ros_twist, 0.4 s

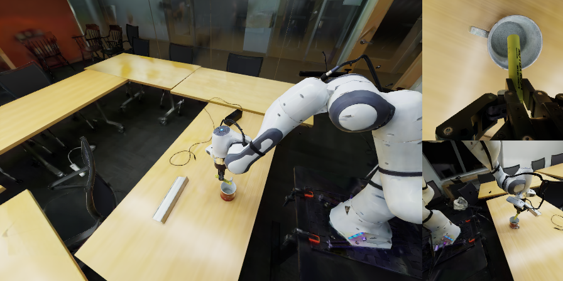R 596 -85 173, -3 0 -100, -22 97 1, 14. Camera 494 433 978, 21 -68 -70, -96 -28 -1

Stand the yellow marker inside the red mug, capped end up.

twist: {linear: {x: -0.005, y: 0.000, z: -0.025}, angular: {x: 0.17, y: -0.68, z: 0.00}}
gripper: {position: 0.000}
